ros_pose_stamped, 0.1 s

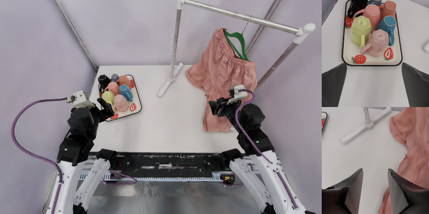R 248 -222 271, 92 33 -20, 31 -94 -10, 40. L 210 318 277, 92 20 -33, 27 -94 21, 83. Camera -112 16 856, 49 3 -87, 1 -100 -3
right_pose: {position: {x: 0.2481, y: -0.2217, z: 0.2711}, orientation: {x: -0.768, y: -0.091, z: -0.619, w: 0.139}}
right_gripper: {position: 0.0403}
left_pose: {position: {x: 0.2097, y: 0.3185, z: 0.2769}, orientation: {x: 0.797, y: 0.175, z: 0.578, w: 0.004}}
left_gripper: {position: 0.0828}

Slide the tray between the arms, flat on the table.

right_pose: {position: {x: 0.2424, y: -0.1902, z: 0.2658}, orientation: {x: -0.782, y: -0.046, z: -0.601, w: 0.155}}
right_gripper: {position: 0.0298}
